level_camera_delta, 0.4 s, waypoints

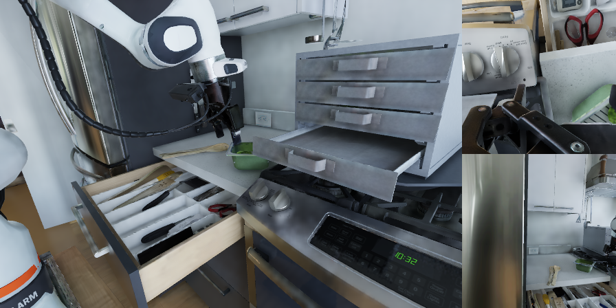R -19 184 631, 17 98 9, -52 1 85, 88. Camera 339, -2 33 94, 100 7 0

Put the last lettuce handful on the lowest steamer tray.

R529551653502544497501
